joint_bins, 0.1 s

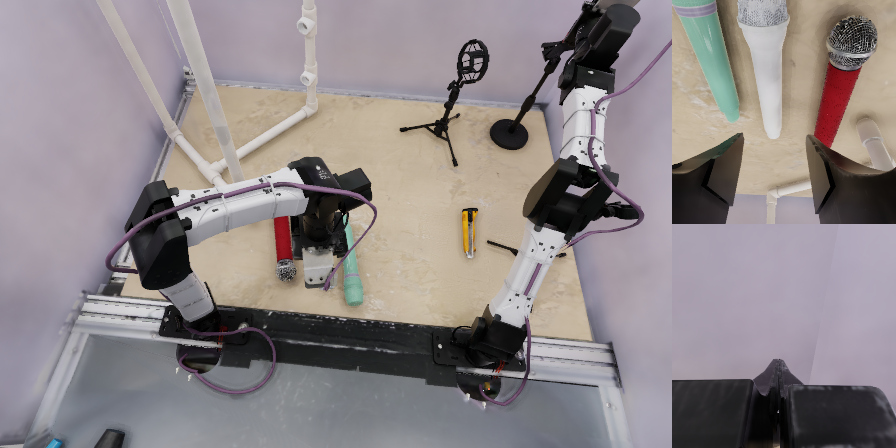R joints -15 136 139 2 0 0, 678 -480 352, 97 -25 6, -25 -97 0, 0. L joints -56 95 79 -75 0 111, 196 71 125, -2 1 -100, -21 98 2, 56. Camera -161 10 869, 46 3 -89, 9 -100 2

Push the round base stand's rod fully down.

128 122 124 142 129 128 0 128 128 128 128 128 128 158
